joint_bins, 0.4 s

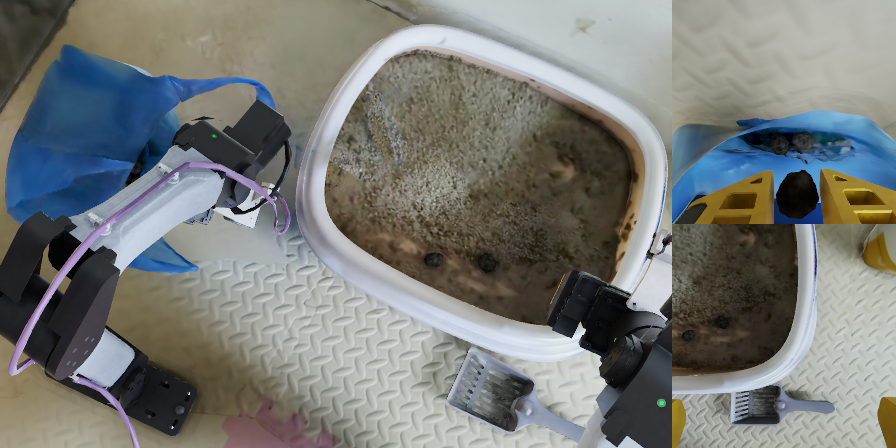R joints -13 78 98 -84 -6 -12, 278 -275 303, 45 1 -89, 0 -100 -1, 93. L joints -11 92 56 -58 -32 68, 263 268 73, 5 53 -85, -98 -13 -14, 18. Camera 39 -65 1136, 24 11 -97, 41 -91 0

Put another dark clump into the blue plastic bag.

128 128 128 128 128 128 255 131 133 123 133 124 130 38
